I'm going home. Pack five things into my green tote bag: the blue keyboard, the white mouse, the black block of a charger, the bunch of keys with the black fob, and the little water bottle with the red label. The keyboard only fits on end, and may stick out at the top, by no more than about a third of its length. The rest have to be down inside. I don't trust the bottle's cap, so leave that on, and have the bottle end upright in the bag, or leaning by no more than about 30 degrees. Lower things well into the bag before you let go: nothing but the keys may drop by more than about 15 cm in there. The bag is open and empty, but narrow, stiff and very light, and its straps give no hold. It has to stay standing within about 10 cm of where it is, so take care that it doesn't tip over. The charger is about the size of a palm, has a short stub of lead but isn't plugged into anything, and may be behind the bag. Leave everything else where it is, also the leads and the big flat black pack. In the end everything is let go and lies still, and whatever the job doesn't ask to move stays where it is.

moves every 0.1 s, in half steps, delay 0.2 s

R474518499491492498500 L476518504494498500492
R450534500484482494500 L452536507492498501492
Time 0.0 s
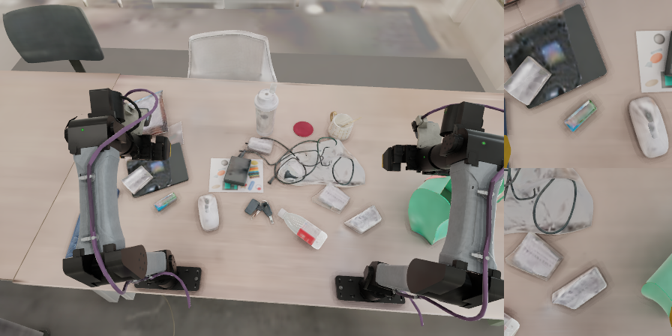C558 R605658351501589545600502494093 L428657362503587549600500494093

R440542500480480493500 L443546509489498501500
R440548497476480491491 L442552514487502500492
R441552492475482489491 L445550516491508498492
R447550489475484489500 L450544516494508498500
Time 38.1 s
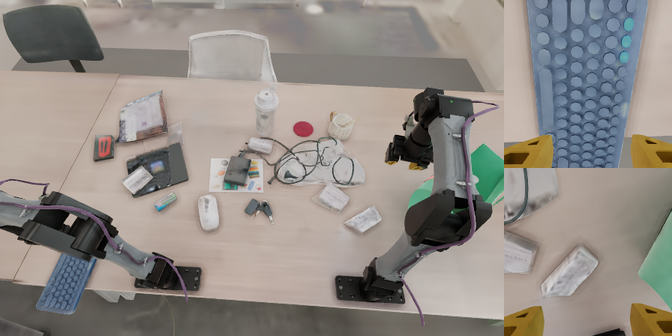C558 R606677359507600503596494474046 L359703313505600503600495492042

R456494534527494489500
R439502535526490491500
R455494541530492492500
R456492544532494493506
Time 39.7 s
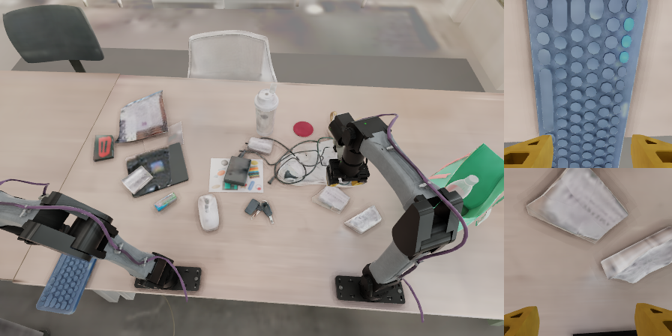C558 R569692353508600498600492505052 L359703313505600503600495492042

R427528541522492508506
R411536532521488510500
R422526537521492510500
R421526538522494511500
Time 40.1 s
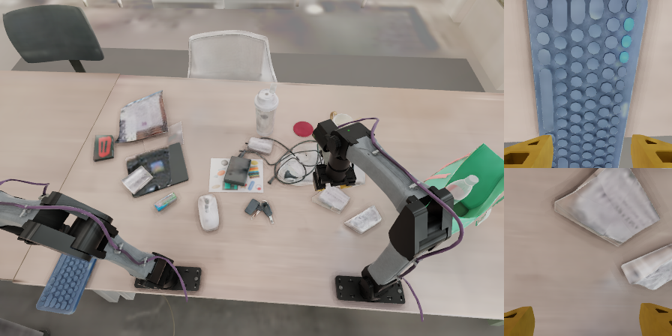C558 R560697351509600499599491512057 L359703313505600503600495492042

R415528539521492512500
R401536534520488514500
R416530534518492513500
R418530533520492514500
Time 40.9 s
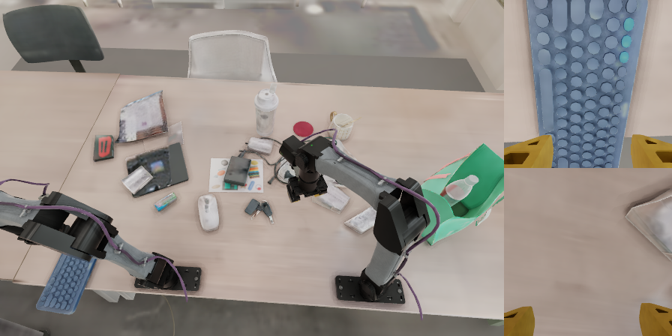C558 R541707348509600499596492527057 L359703313505600503600495492042

R406532528517492517500
R394534526517488520500
R403526528517490520500
R406516534519494521500
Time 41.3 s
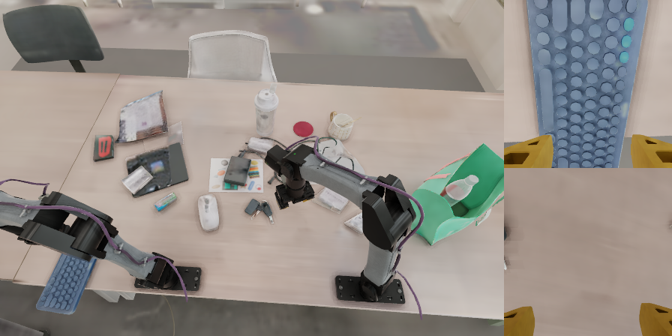C558 R533714345510599497594492534057 L359703313505600503600495492042

R411506538520496522500
R412504536522496524500
R418504533519496524500
R423502532518496523500
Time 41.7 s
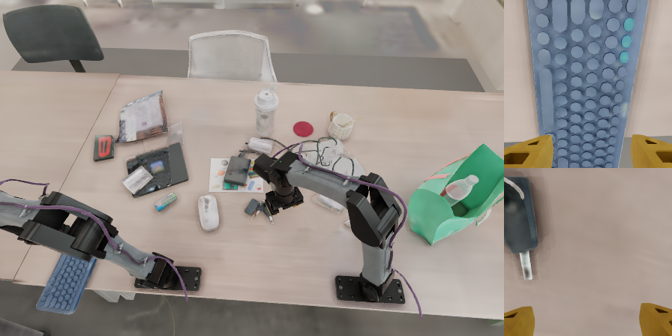C558 R526719344509600497592493539057 L359703313505600503600495492042

R428500536519498521500
R431498536519498521500
R431498536519498521500
R431496536519498521500
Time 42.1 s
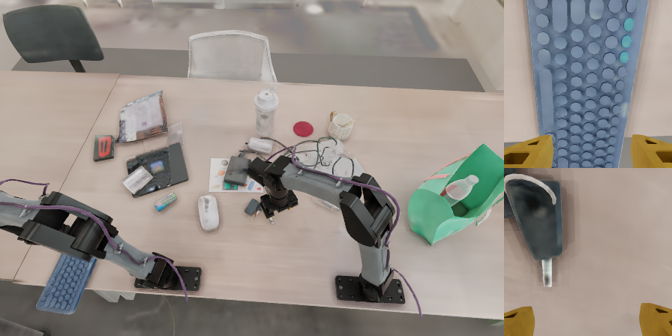C558 R523721342508600497591494541057 L359703313505600503600495492042

R429498535519498521500
R435494534518500523500
R441492536518502523500
R445490538519502521500
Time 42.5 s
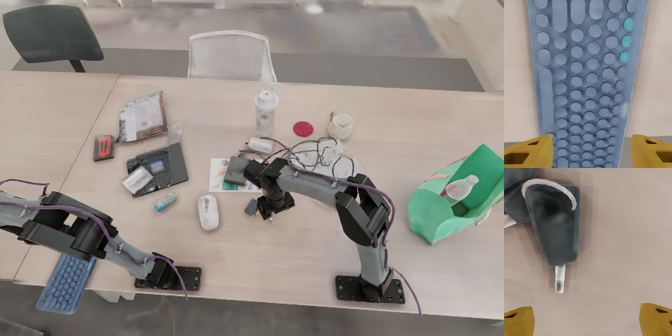C558 R521722342508600497590494543057 L359703313505600503600495492042

R447488539517502520500
R448488537517502520500
R448488537517502520500
R455492532516502518500
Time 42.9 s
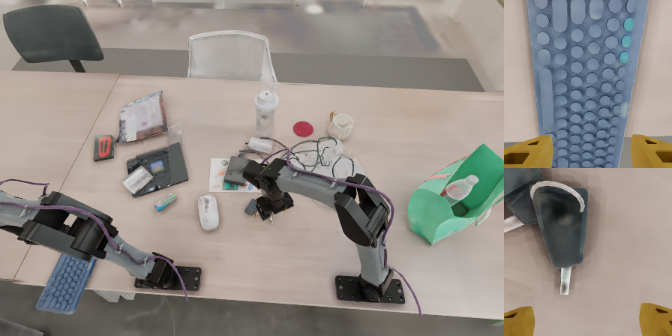C558 R520722343507600498590495543057 L359703313505600503600495492042

R463494526513500513500
R475498521509500511500
R483498514508500506500
R494500508
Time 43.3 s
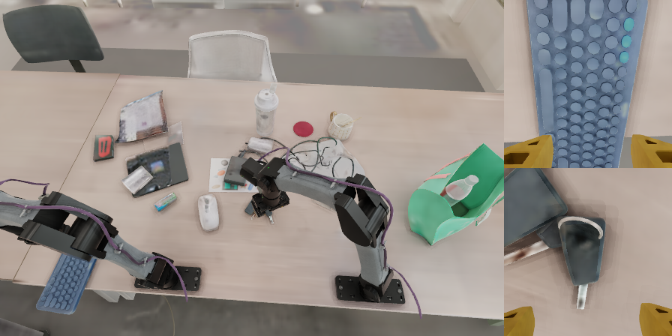C558 R515721346500600503591498542057 L359703313505600503600495492042

hold
hold
R504500498
R505500497
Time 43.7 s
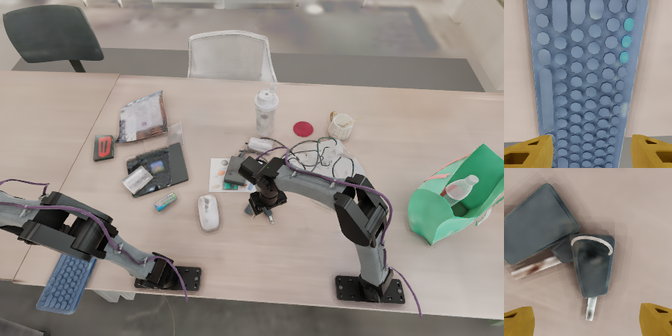C558 R513721347498600505591500542057 L359703313505600503600495492042

R504500498
R504500498
R504500498
R504500498
R504500498
R504500498
R504500498
R504500498
R504500498
R504500498
R504500498
R505500504
R504500511
R503512513
R503524515
R501540514
R501554514
R500556513
R500554513
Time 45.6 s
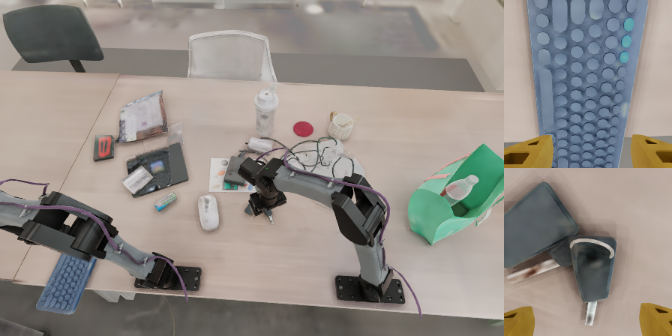C558 R513725347500600504591499542057 L359703313505600503600495492042

R497536516
R494522516
R496514515502498504460
R498512514502498501460
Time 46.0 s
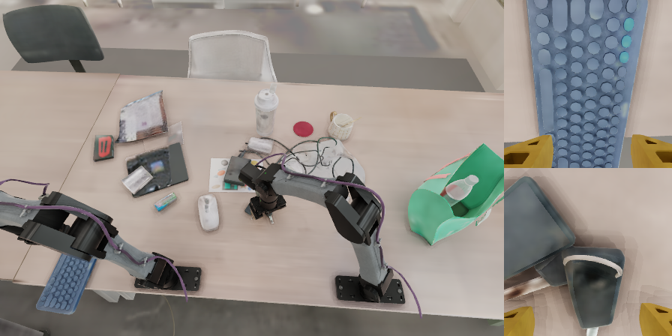C558 R513729347500600504591499542047 L359703313505600503600495492042

R500512513502498501470
R499514510500498503488
R502516510500500500495
R505516507
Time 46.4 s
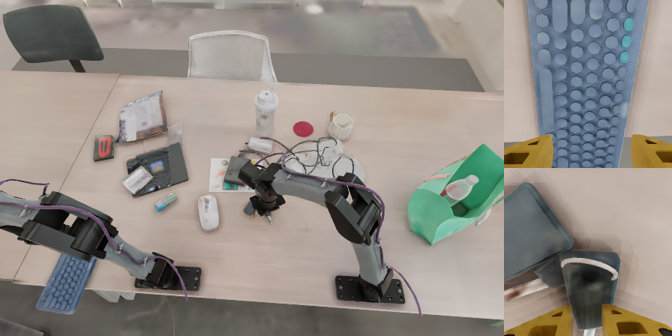C558 R513729347499600505591499542005 L359703313505600503600495492042

R505490507
R506464505
R527434520498498499500
R550406534498494499500
R583390544500490497500
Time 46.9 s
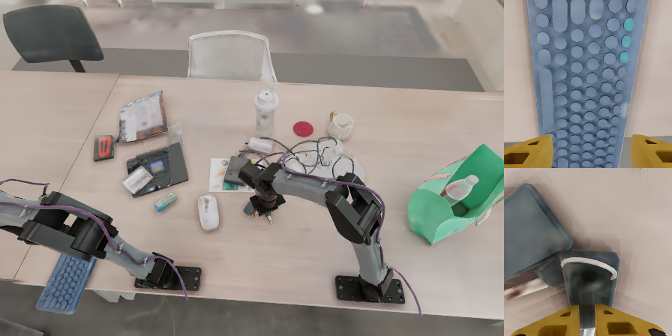C558 R513728348499600504590499543005 L359703313505600503600495492042

R607378543500486497500
R616368539501482498500
R616364539504478498500
R616370532504476498500
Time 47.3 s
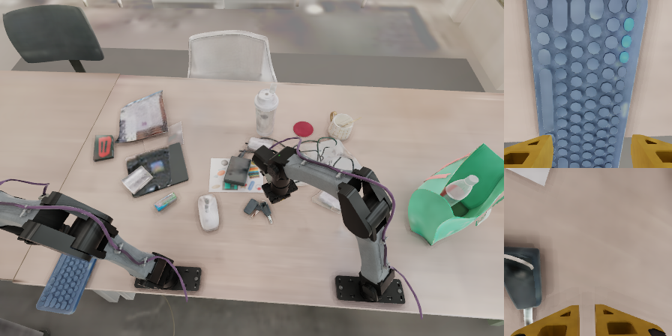C558 R528718357502600502590497544005 L359703313505600503600495492042

R621376523503474497500
R612388516504476495500
R599396510505478497500
R586404504505480497500
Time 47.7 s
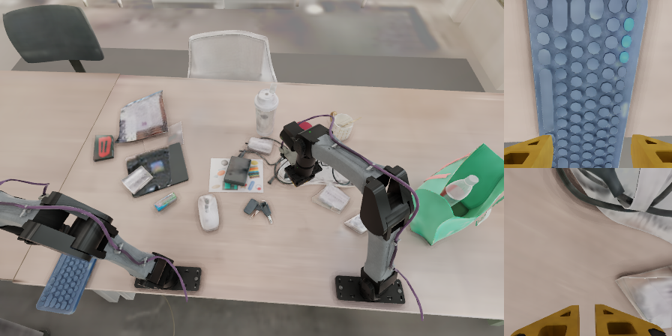C558 R546705365503600502586497550005 L359703313505600503600495492042

R559418498505482497500
R562418497507484498500
R568416497507486498500
R582408498510486498500
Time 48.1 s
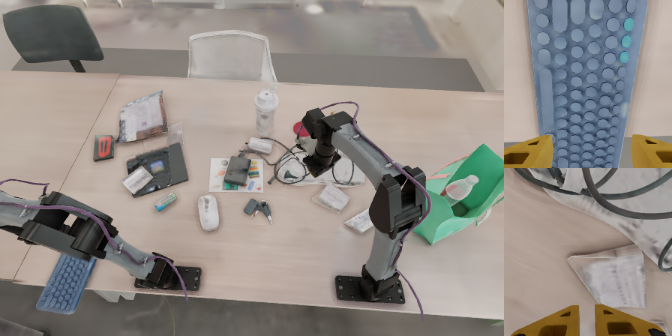C558 R558699368504600502582495557005 L359703313505600503600495492042

R568414497511488499500
R567414491511488499500
R569414490510486498500
R579412493511486496500
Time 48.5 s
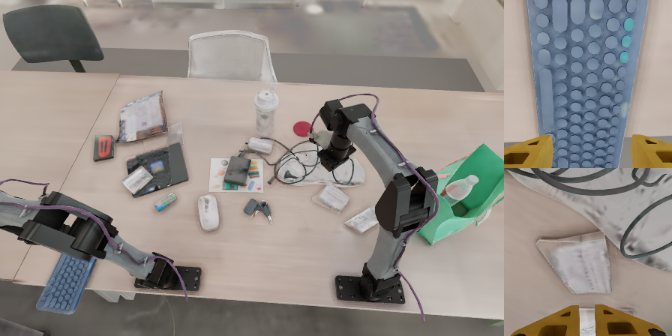C558 R567693371505600504580494559005 L359703313505600503600495492042

R566420490511490496500
R565420484511488496500
R568420481513486497500
R581414484514486496500
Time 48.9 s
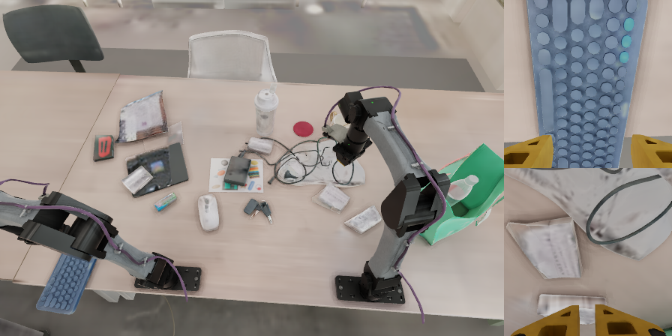C558 R579688373506600506578492563005 L359703313505600503600495492042

R565420481514490496500
R562420479514488496500
R564422473514486496500
R577416473515486494500
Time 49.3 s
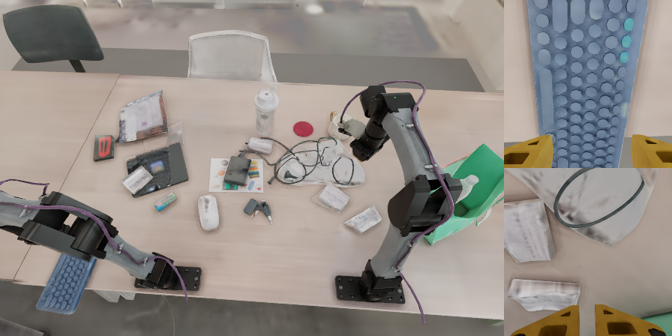C558 R589683374507599508576489564005 L359703313505600503600495492042

R562422473515490494500
R557422469515488494500
R559424466515486494500
R574420465516488493500
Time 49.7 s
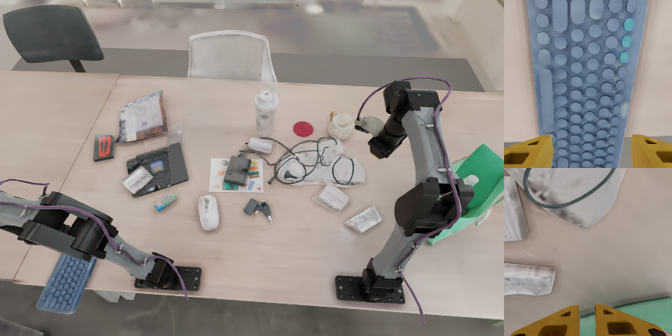C558 R601678373509599512573485567005 L359703313505600503600495492042

R558426468516490493500
R552426466516488493500
R553424461518486491500
R566420459519486490500
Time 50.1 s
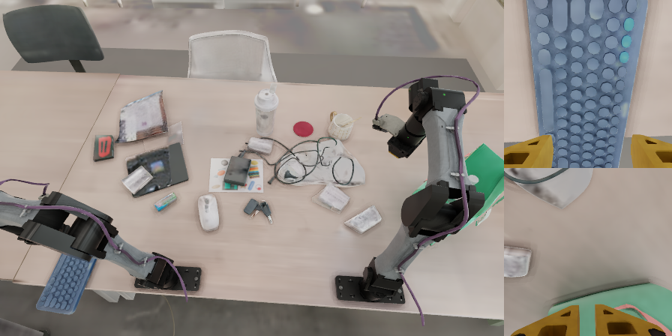C558 R613674371512598515571481568005 L359703313505600503600495492042

R552426463518490491500
R545424462518488491500
R545426459518486491500
R557422454519488490500
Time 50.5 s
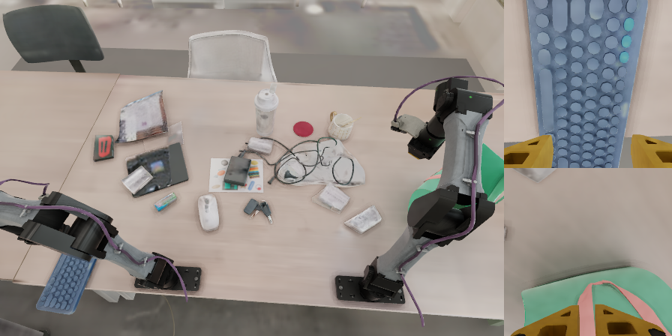C558 R624669368516597519568476569005 L359703313505600503600495492042

R542428459518490491500
R535428459518488491500
R534428456518486491500
R547424450519486490500
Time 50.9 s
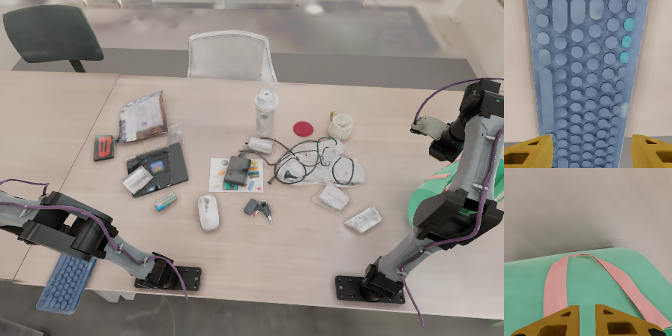C558 R636666364520596521565471570005 L359703313505600503600495492042

R534428456519488490500
R530432458519486490500
R532436459519486490500
R544430454520486485500
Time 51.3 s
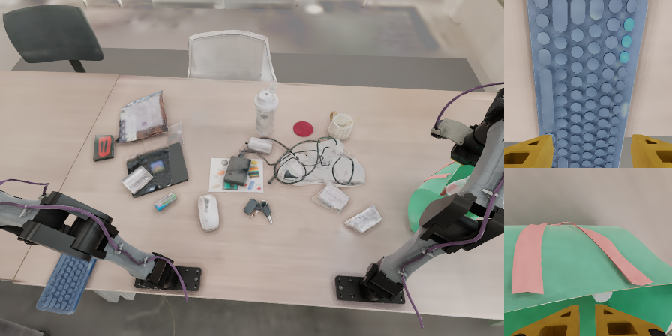C558 R647662358523594524563467571005 L359703313505600503600495492042

R532434462520488485500
R530436468520486485500
R536436470521486484500
R528436479523488485500
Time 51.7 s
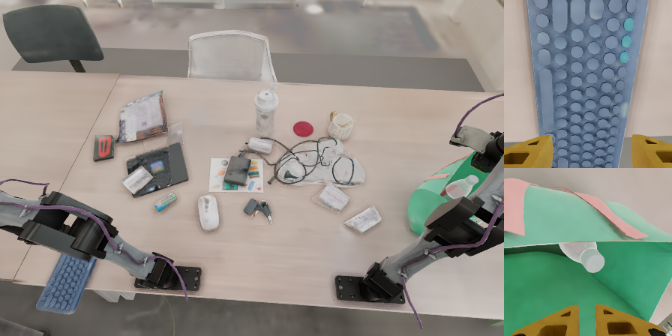C558 R656660351525594525560465572005 L359703313505600503600495492042

R528438482523488482500
R526442488520486483500
R524454494513484482500
R522462495505482481500
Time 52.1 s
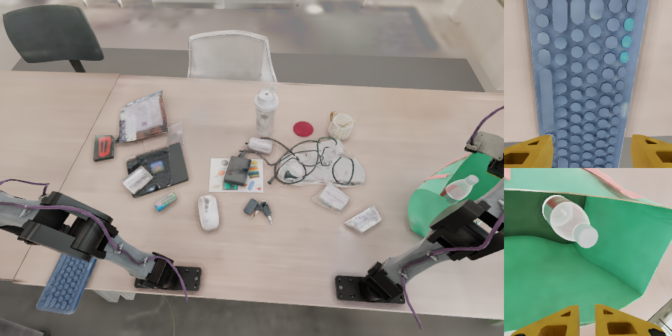C558 R663658346527592528557461572005 L359703313505600503600495492042

R512480507497478482500
R511492512490478484500
R510504513484478484500
R510512513482478485500
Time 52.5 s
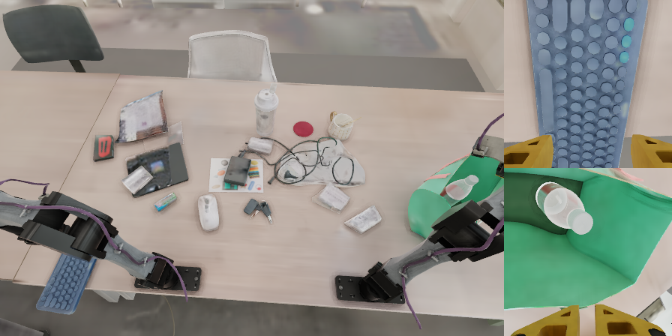C558 R666657344529592528549461578005 L359703313505600503600495492042

R503516515480476486500
R498522514479478488500
R493544515477480496500
R487562518477482502500
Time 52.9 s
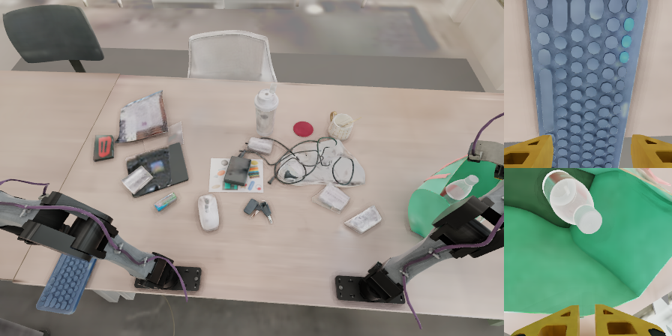C558 R667662345530593520540469586005 L359703313505600503600495492042

R490544515486488501500
R485536508491494505500
R483526504495500509500
R475526495497506516500
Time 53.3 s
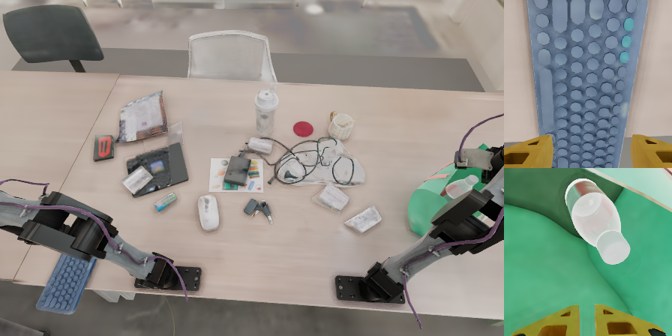C558 R665673346524596510535481592005 L359703313505600503600495492042

R471526491499510523500
R472514493502510520500
R470510493505516522500
R463512488505522525500
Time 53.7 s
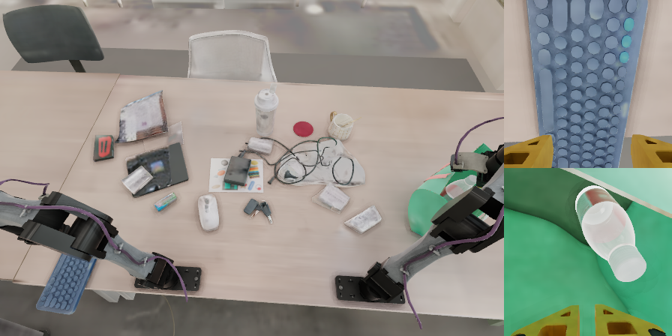C558 R664677346520598507537485592005 L359703313505600503600495492042

R466510487505520522500
R466510485504522524500
R468508486506522524500
R466508485506524524500
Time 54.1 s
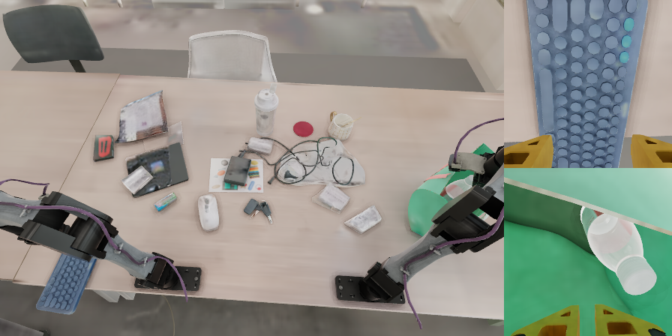C558 R662679345515599507544487589005 L359703313505600503600495492042

R466510485505524525500
R465506486505526525500
R466502487506524524500
R468502489503520521500
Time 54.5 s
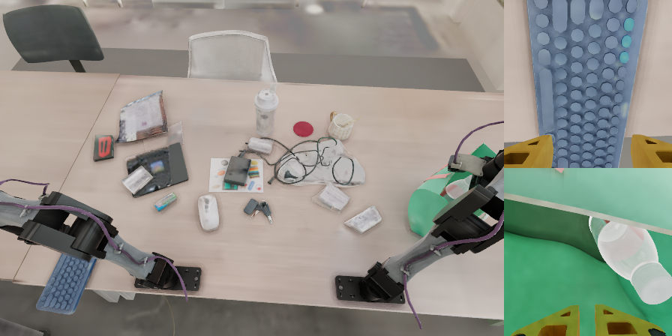C558 R661681344509599508553489584005 L359703313505600503600495492042

R469500490503514518500
R471496491503510515500
R472496493501508514500
R472494493503508513500
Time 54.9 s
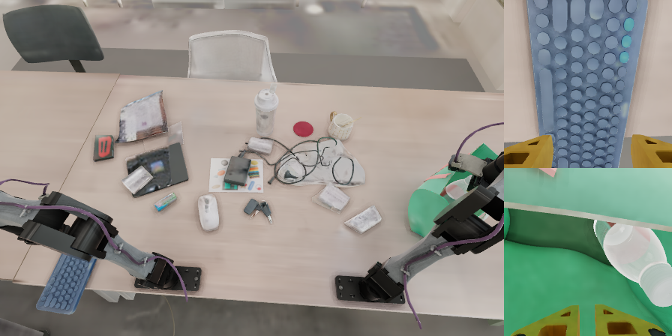C558 R661682344506599508557490581005 L359703313505600503600495492042

R475494492503506513500
R478494492502506510500
R484492494502504507500
R490492497
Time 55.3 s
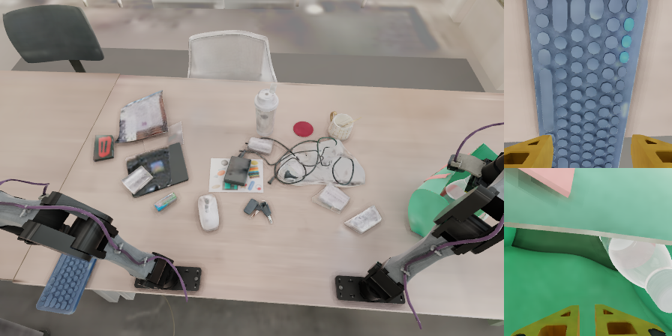C558 R659683343502600508560492580005 L359703313505600503600495492042

R494492498
R498492499
R501492498
R501492498
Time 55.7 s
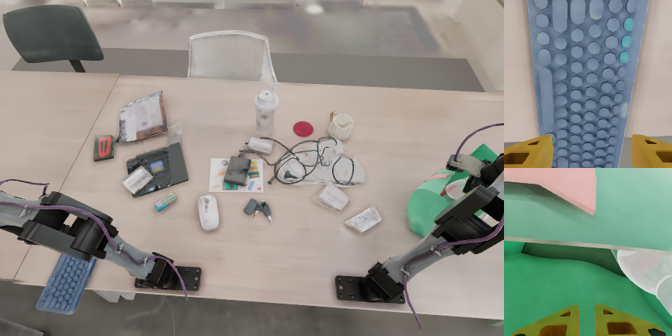C558 R657683343499600508561494579005 L359703313505600503600495492042

R500492500
R500492500
R500492500
R502494501
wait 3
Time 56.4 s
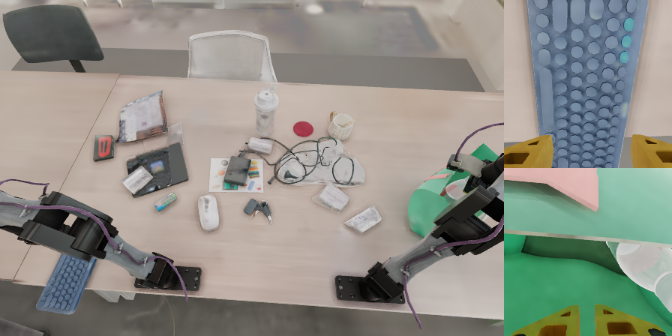C558 R657682342500600509561493579005 L359703313505600503600495492042

R507478501506498492516
R512456502513498485516
R514428502521498475509
R517408504529498469500
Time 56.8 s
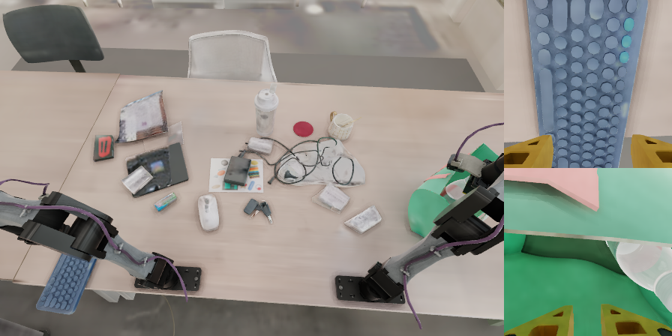C558 R657681342501600509561492579020 L359703313505600503600495492042

R503398513531498466500
R488398521530498465500
R463424532521500475500
R444448539514504483500
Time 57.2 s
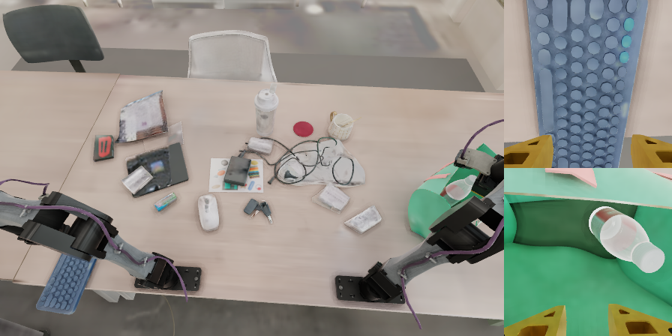C558 R655667340514597520560476576020 L359703313505600503600495492042

R433468543506508490500
R460486529501510493500
R458502519497514497500
R452514517493516499500
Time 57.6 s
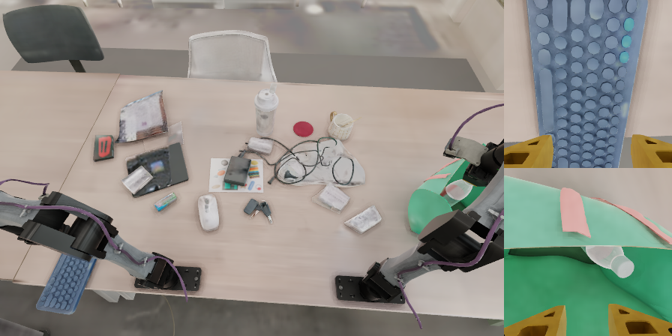C558 R643659346519594528557467575020 L359703313505600503600495492042

R432518519492516501500
R450510516494512498500
R453512510494516498500
R448518512493516499500
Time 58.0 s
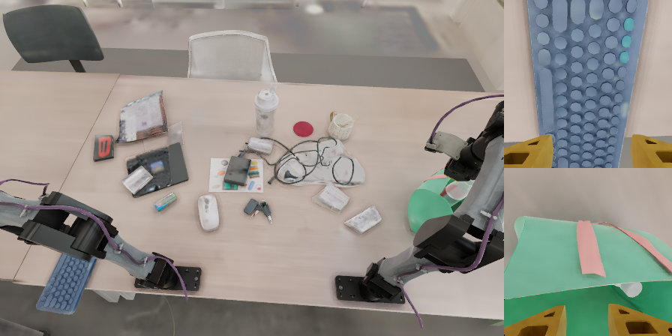C558 R633661349517595524560470575020 L359703313505600503600495492042

R432526516492516501500
R452518514493514499500
R454520511494516498506
R450522510494518498506
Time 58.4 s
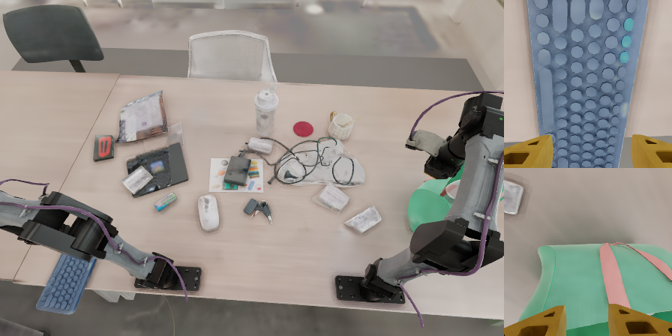C558 R622664351515597520563475574020 L359703313505600503600495492042

R432530513493516499500
R451520511496512499500
R454522508497516497505
R448526509497516497505
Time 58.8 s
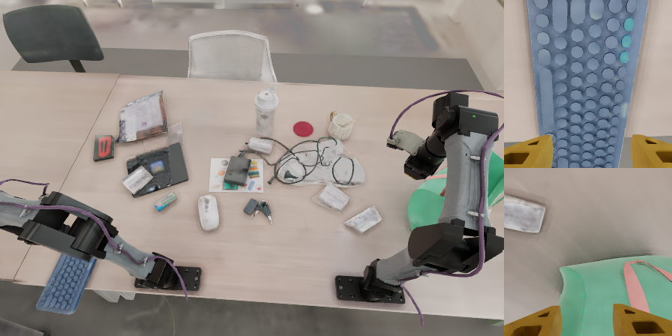C558 R611667352514598516566479572025 L359703313505600503600495492042

R430532512494514498500
R452524514497512497500
R456526515498516496505
R449534517497516497505
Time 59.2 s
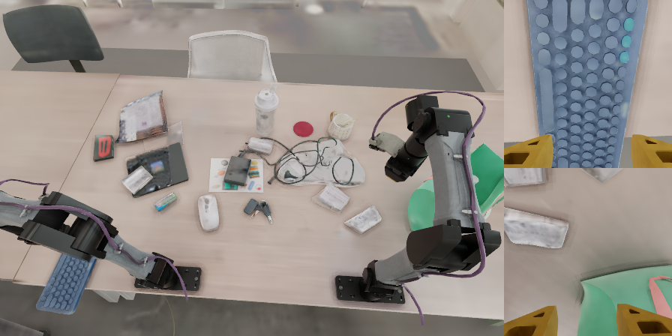C558 R600671352512598513569482570030 L359703313505600503600495492042

R432542522497514497500
R451532524500512497500
R453536525500514497500
R446544528500514497500
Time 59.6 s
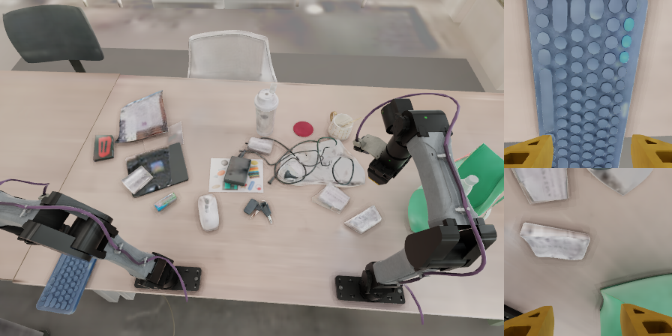C558 R591674351511599509572486568034 L359703313505600503600495492042

R427554528498512499500
R446546530500510497500
R446546533501514498508
R439548532503514500508
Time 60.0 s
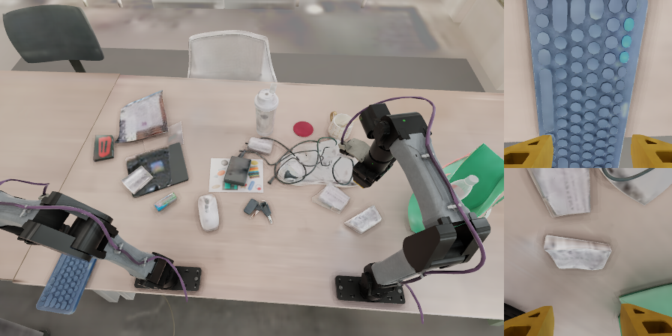C558 R582679350510599506575488566034 L359703313505600503600495492042

R420558530500512500500
R440550528500510500500
R439550530502512501500
R433552527503512503500
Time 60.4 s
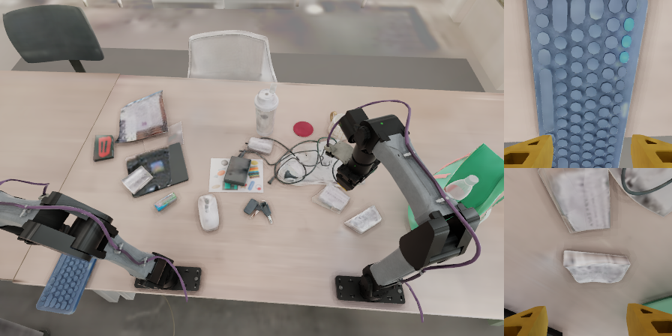C558 R572684351510599505577489563042 L359703313505600503600495492042

R414560522500512503500
R432552522500508503500
R432554522500512503508
R428556518502512504508
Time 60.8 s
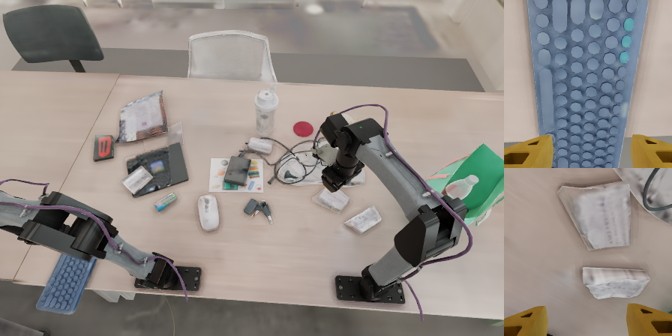C558 R563689352509599504579490560042 L359703313505600503600495492042

R412564515502510504500
R427556515500508503500
R429556516502510504500
R426558516503512505500
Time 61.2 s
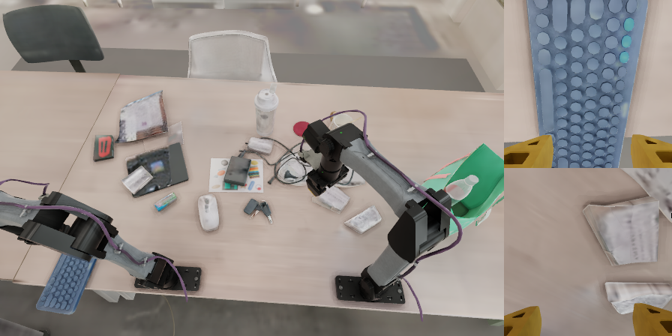C558 R554694351508600504582492557049 L359703313505600503600495492042

R410566514502512507500
R427560512500508503500
R429560511502510504500
R425560508502512504500
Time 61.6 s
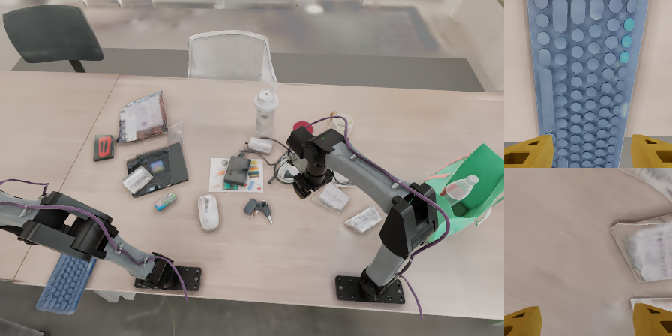C558 R544700351505600503584494554049 L359703313505600503600495492042

R411568504502510507500
R428562505500508503500
R427562506502510504500
R423562508503510505500
